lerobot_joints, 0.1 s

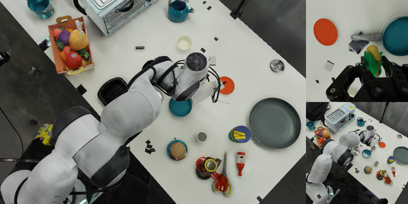R joints -20 42 1 -92 -5 142 -74, 691 -244 103, 12 -9 -99, -85 51 -15, 44. Camera 306 -243 1179, 20 11 -97, 49 -87 0
{"j1.pos": -20.2, "j2.pos": 41.5, "j3.pos": 1.5, "j4.pos": -91.6, "j5.pos": -4.9, "j6.pos": 142.5, "j7.pos": -73.6, "grip.pos": 50}

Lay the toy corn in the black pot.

{"j1.pos": -16.0, "j2.pos": 37.9, "j3.pos": 0.0, "j4.pos": -94.7, "j5.pos": -4.9, "j6.pos": 138.8, "j7.pos": -64.0, "grip.pos": 5}
